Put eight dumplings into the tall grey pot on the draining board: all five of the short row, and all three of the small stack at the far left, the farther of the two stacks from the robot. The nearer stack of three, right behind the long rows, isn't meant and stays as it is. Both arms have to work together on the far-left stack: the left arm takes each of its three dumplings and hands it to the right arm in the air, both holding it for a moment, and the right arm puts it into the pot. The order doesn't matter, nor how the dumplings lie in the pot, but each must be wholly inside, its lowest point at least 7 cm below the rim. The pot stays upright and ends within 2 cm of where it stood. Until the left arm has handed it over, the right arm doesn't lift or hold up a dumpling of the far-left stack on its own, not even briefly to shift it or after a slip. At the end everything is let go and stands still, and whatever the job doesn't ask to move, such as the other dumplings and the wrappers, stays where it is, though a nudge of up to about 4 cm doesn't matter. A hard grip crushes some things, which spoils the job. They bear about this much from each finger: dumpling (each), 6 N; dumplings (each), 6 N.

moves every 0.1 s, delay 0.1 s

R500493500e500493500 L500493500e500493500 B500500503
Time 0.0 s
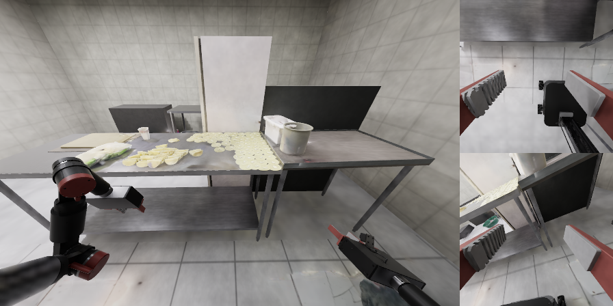C531 R603626317500538593593535486070e602620180 L399624336499596528600500504070e384615292 E500530

R500485500e499486500 L499487500e499486500
R500481501e499482500 L499483500e500482500
R500482501e499482500 L499482499e500482500
R500481500e499482500 L499482499e499482500
R500481500e499483500 L499483500e499482500
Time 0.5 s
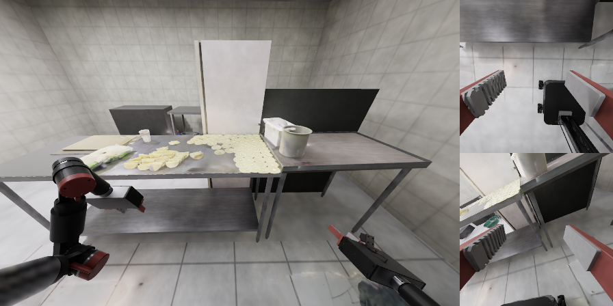C530 R605621318500538593593535486070e604616180 L402619337499596528600500503070e386612294 E500530

R500482500e499483500 L499483500e500482500
R500482500e499482500 L499482500e500482500
R500482500e499482500 L499482500e500481500
R500481501e499482500 L499482500e499482500
R499481501e499482501 L499482499e500482500
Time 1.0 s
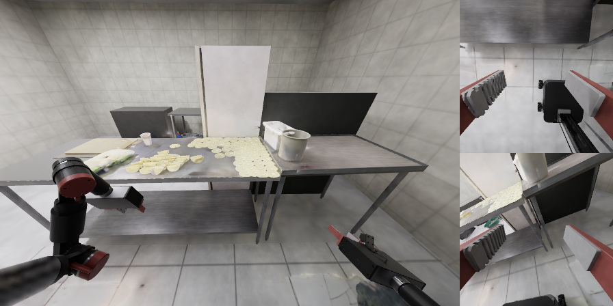C530 R597622319501538592592535485070e596617182 L394620340499596528600500503070e378613296 E500530

R500488500e499489500 L499490499e500489500
R500496500e499496500 L499497500e499496500
Re499500500 Le499499500
Re499500500 Le500499501
Re500500501 Le500499501
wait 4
R501500500e502499500
R502501500499499498500e506499500
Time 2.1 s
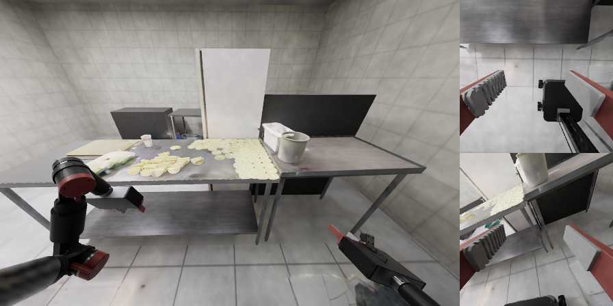C530 R600625319502537593592535484070e598619181 L397623341500596528600500502070e381615297 E500530

R505503499498498496500e512498500
R508504498498497495500e518495499
R510506498497496494500e524493499
R513507498496495492500e530492501
R516507499496494490500e535489502
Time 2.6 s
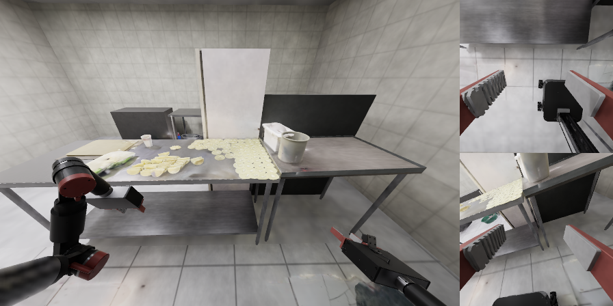C530 R603627318500541591596527488070e607617181 L397623341500596528600500502070e381615297 E500530

R518507499496493489500e540485503
R519505500495493488500e543482506
R521503501495492487500e545480509
R523500503495491486500e548475512
R523498504494491485500e549471516
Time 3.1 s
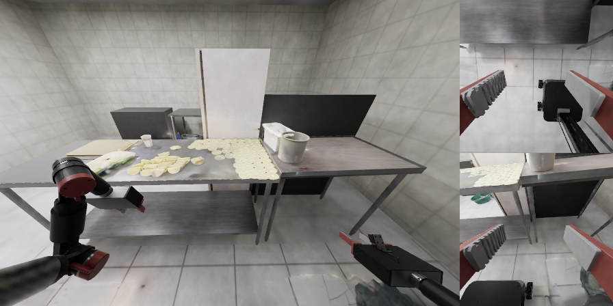C530 R615630318498551586600502501070e631607186 L397623341500596528600500502070e381615297 E500530

R522494507494490484500e549467520
R521490510495489484500e548462524
R519486513495488484500e546458528
R515484516495487483500e543455534
R510480519496487483500e539452539
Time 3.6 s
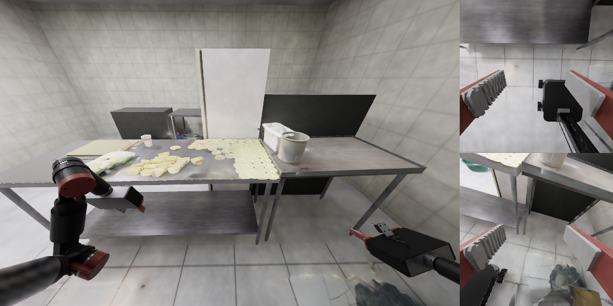C530 R625626322497559581595477520070e653590197 L397623341500596528600500502070e381615297 E500530

R504477522496486483500e534450544
R497475524496485483500e528448549
R490474525496485484500e522447552
R482474525496484484500e514447555
R474475525496484485500e507448558
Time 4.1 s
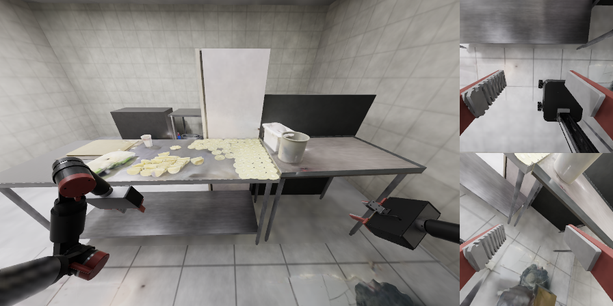C530 R623612336496567574572451548070e668561223 L397623341500596528600500502070e381615297 E500530

R465478524496483486500e500450561
R458478522497482486500e492450560
R452479519497482486500e484453560
R446484514496482487500e478459559
R441488509496482488500e471462557
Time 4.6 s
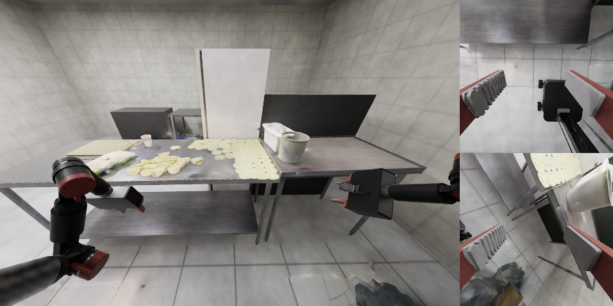C530 R604603346491573568542441569070e665539251 L397623341500596528600500502070e381615297 E500530

R438492504496482489500e466466554
R436495499496482490500e462470550
R435499493496482491500e459475546
R436502487495482491500e456479542
R439505483495483491500e455482538
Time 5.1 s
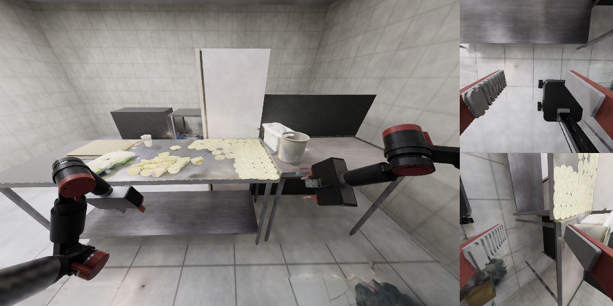C530 R568600345485581556502443582070e644523279 L397623341500596528600500502070e381615297 E500530

R442506479496484493500e455486533
R446507476495485494500e457490528
R451508474495486494500e457492525
R457509474496487494500e460494520
R462509474496488495500e463496517
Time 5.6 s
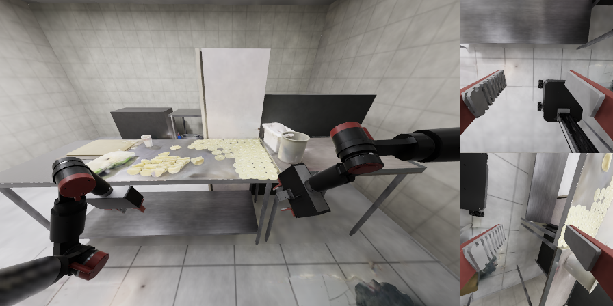C530 R543603335481587546476451584070e625517293 L397623341500596528600500502070e381615297 E500530

R467508475497490496500e468498513
R474507478497492497500e473499510
R480505482497493497500e479499507
R486504487498495498500e484500505
R491502492e491500503
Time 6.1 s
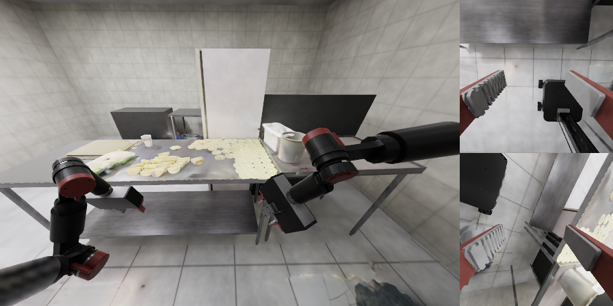C530 R528607323480591537459458581070e611516299 L397623341500596528600500502070e381615297 E500530

R497501497e496500501
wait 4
B503504497
B507507494
B510510491
B512513490
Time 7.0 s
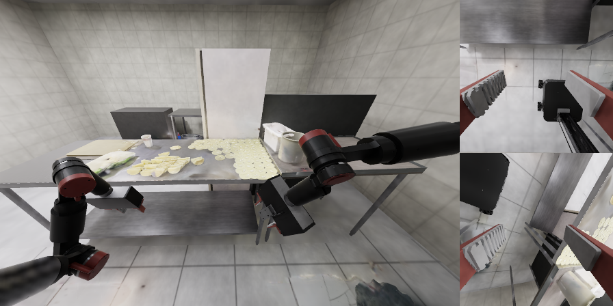C530 R527607323480591537459458581070e609517300 L397623342500596528600500502070e380615299 E500530

B513514489
B513514488
B513514489
B513514489
B513514488
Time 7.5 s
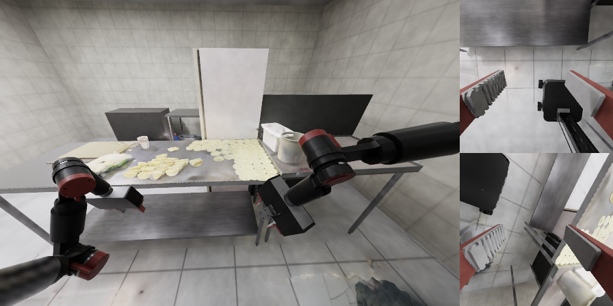C530 R529606323480591537458458580070e611515301 L398622340499596528600500503070e383614296 E500530

B513514488
B513514488
B513514488
B513514489
B513514489
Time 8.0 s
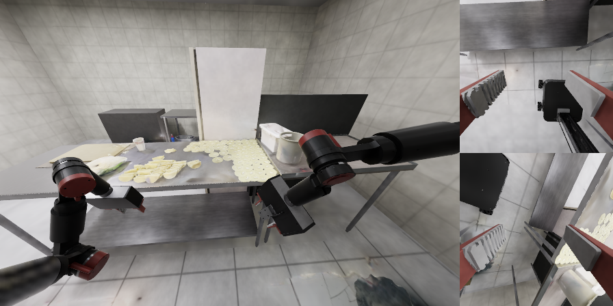C530 R530607322480591537457458580070e612516300 L399622339499596528600500503070e383615295 E500530

B513514489
B513514488
B513514488
B513514488
B513514488
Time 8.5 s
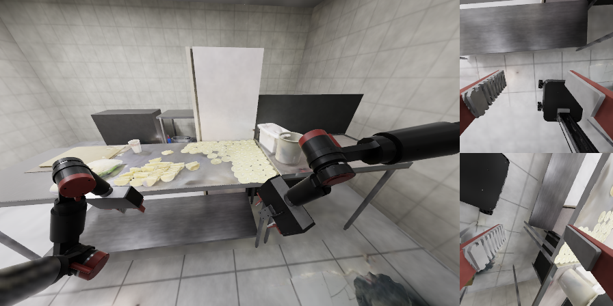C530 R529606322480591537458458580070e611515300 L398621339500596528600500503070e382614295 E500530

B513513489
B513513489
B513514489
B513514488
B513514488
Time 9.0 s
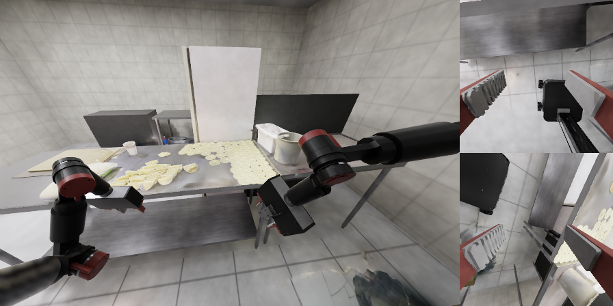C530 R529604322480591537457458580070e611513301 L399620339499596528600500503070e383612295 E500530

B513514488
B513514488
B513514488
B513514488
B513514489
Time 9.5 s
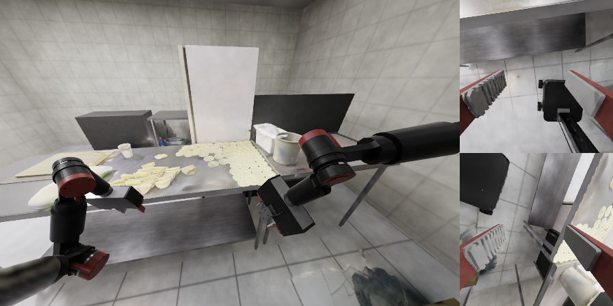C530 R530608320480591537458458580070e612517298 L400623336499596528600500503070e384616293 E500530

B513514489
B513514489
B513514488
B513514488
B513514488
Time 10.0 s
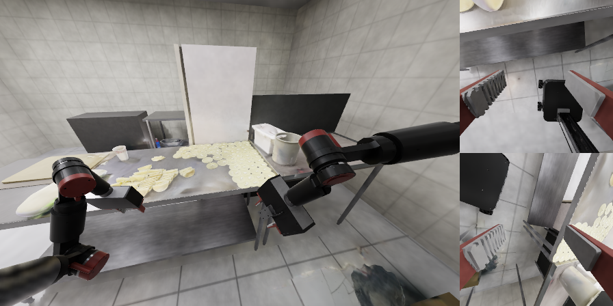C530 R529604323480591537457458580070e612513301 L399620339499596528600500504070e383612295 E500530

B513514488
B513514489
B513514489
B513514489
B513514489
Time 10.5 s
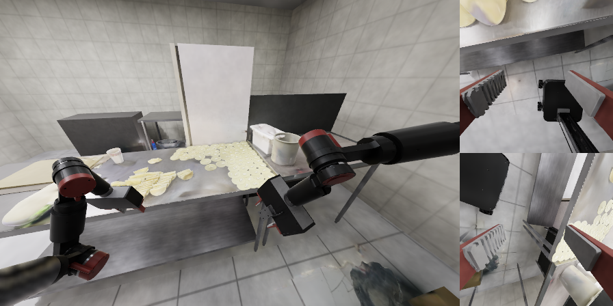C529 R529605325480591537457458580070e611514303 L398620341499596528600500503070e383613297 E500530

B513514488
B513514488
B513514488
B513514488
B513514488
